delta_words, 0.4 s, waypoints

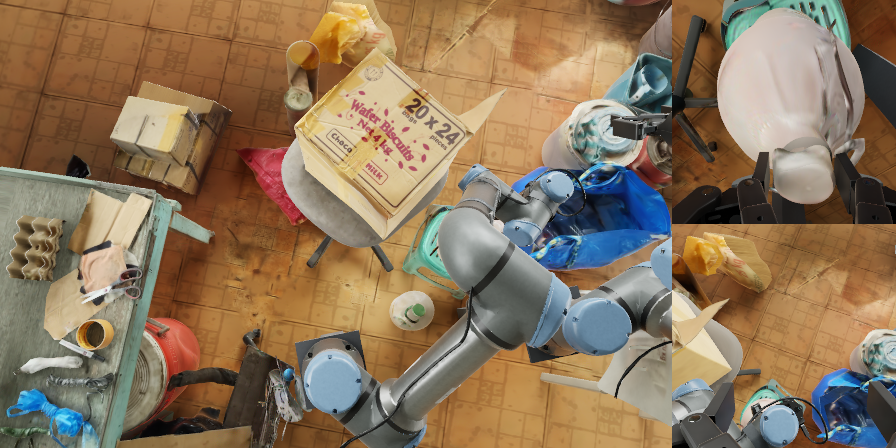R 534 859 334, -9 87 48, 98 0 19, 87. L 461 1459 226, -19 97 -17, 63 -1 -78, 46. Camera 2105, 0 99 16, 100 0 0

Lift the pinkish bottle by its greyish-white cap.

R open 1 L left 3 up 65 near 1 tipaway 0 close 40
